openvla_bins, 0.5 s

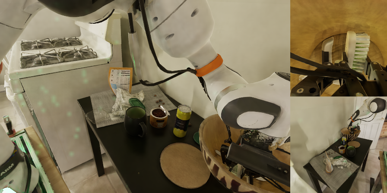R 294 253 501, -4 84 54, -84 -32 44, 29. Camera 512, 4 -85 -53

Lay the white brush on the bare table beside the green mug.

124 96 109 128 124 125 0
